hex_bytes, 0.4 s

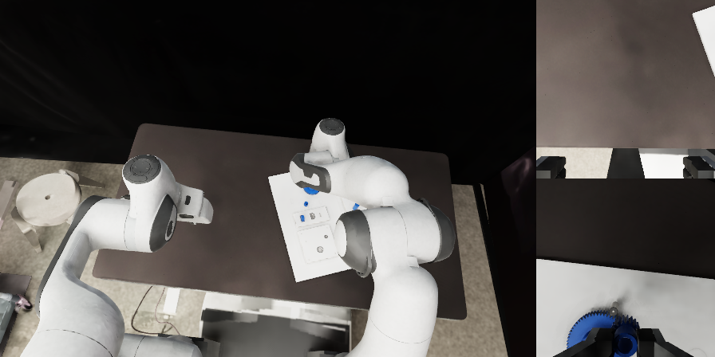R 188 1127 579, 0 100 0, 94 0 34, 15. L -223 879 315, 0 100 1, 99 0 -10, 78. Camera 1189, 1 90 44, 100 -1 0

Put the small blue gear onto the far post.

84979B84F8067F77DFFFF800800800800800800000
